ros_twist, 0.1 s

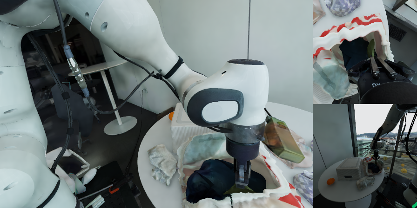R 476 -191 131, -3 -1 -100, -80 -60 3, 9. Camera 188 -392 556, 36 85 -40, 87 -46 -20

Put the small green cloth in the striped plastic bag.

twist: {linear: {x: 0.001, y: 0.006, z: -0.030}, angular: {x: 0.04, y: 0.00, z: 0.02}}
gripper: {position: 0.000}
